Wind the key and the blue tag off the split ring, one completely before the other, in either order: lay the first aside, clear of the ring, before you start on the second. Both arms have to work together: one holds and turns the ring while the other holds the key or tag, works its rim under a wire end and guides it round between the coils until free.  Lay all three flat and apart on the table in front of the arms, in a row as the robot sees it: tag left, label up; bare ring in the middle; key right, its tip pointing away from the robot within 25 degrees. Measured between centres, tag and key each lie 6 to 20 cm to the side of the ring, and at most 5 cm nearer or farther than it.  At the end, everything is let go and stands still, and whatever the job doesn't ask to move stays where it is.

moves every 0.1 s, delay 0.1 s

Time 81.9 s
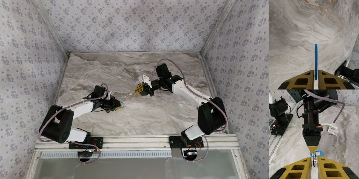C560 R499687356410541485485503599005 L475727349576564513561423520002

R502512497497497484495 L502508517505498506499
R503511496497497486495 L504504516506499504499
R503509495497498490495 L505502515505499503499
R502506494497498493495 L505501514505499502499
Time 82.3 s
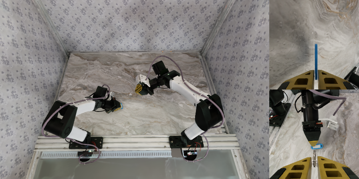C560 R499690357416552485485504599005 L474733350570570513567429522002

R501503494497497496495 L506501513505499501499
R500501494498497497495 L506501513505499501499
R499500495498497498495 L506502512504499501499
R499500496498498499495 L505501510
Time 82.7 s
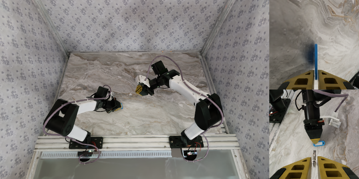C560 R500691357418555485485506599005 L474735351568572515569431521002

R500501496 L503501508
R500501498 L502501507
L502501506
L502501506
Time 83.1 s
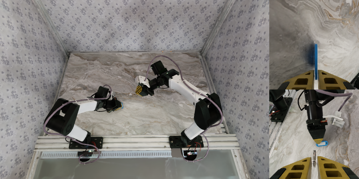C560 R500691356419556483484507598005 L475735352568572516569431520002

L502501505
R499498500 L501501504
R499498500 L501500502
R499498500
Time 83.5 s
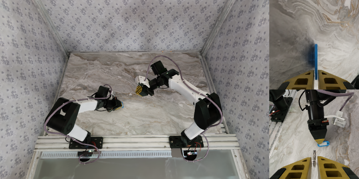C560 R500691356419556483484508598005 L475735353567572517569431519002

hold
hold
hold
hold
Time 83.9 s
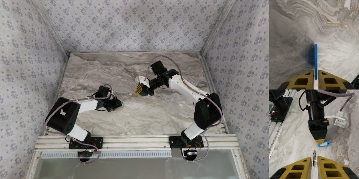C560 R500691356419556483484507598005 L475735354567572517569431520002

hold
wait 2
R499499500494503501495 L500500499500500500514
R499499500487507502495 L500500499500500500507
R500499500482511502495 L498499499
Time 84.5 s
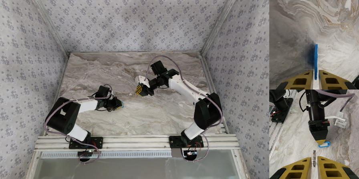C560 R500691355419556482485509598005 L475735354567573517570431521007

R500500501479513503495 L498497498
R501502502477514503495 L494496497
R502503501476514503495 L491496496
R503501502476515503495 L486491494
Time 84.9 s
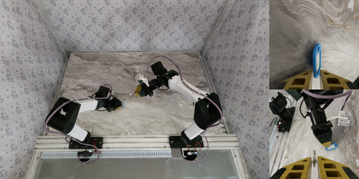C560 R498690354416551479494529596005 L474736354566573517570432522007

R504500503477515503495 L481485493
R504499504477515503495 L484476489509504500506
R504496504478515504495 L490471486516507502506
R504495504478515504495 L497469482520508504508
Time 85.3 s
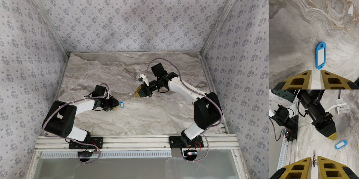C560 R498692354414545478505551586005 L469732354565573521571432520010

R505494504478514504495 L497474481521507507500
R505491504479514504495 L501477479521506509505
R505490504479514505495 L501478481522505510500
R505491503479513505495 L503478483523504510500
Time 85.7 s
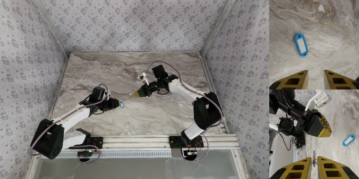C560 R498693354411540478515571569005 L471721350563570533575434499018

R505491503479513505495 L503479486523502510500
R505490504480513504495 L504480488524501510500
R505490504480513504495 L504480490524500510500
R505490504480512505495 L505479493525499510505
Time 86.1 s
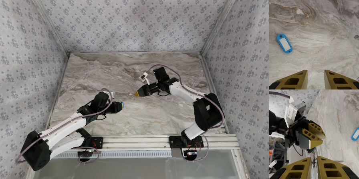C560 R498693354408534479521585548005 L477712343561566544579442478018

R506491505479512505495 L506478496525498510505
R506491505479512505495 L507476500527498509500
R505490505479512505495 L509471504528498507500
R505489504480511505495 L512467509530498505500
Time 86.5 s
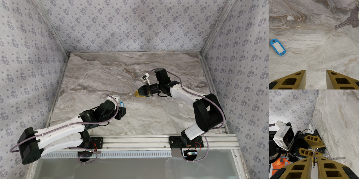C560 R498694354406528480524594523005 L481709338556563554583458463023

R505488505481511505495 L515464513530498503500
R506488505488509504495 L513466515525498500500
R506489505489508504495 L514465516524498498500
R506489505489508505495 L515465516523499497500
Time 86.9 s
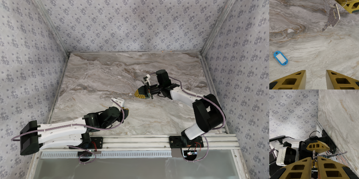C560 R498694354404523482524597500005 L484707338551557565586477454023

R506491504489508504495 L517468513522501497500
R506492504494507504495 L512471511517500495500
R506490504496506504495 L510474511516500495500
R506491504496506504495 L509478511515500496500
